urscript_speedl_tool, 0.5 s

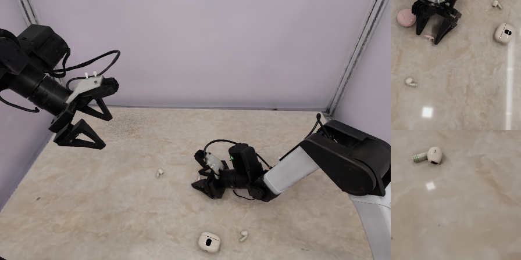R 13 645 501, -80 47 37, 42 0 91, 50. L -201 353 409, 64 77 6, 11 -2 -99, 89. Camera 657, 0 66 75, 100 0 0

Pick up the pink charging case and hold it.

speedl(in_tool([0.011, 0.000, -0.007, 0.00, 0.00, 0.00]), a=5) # right
rq_move(112) # right
speedl(in_tool([0.000, 0.000, 0.000, 0.00, 0.00, 0.00]), a=5) # left
rq_move(0) # left
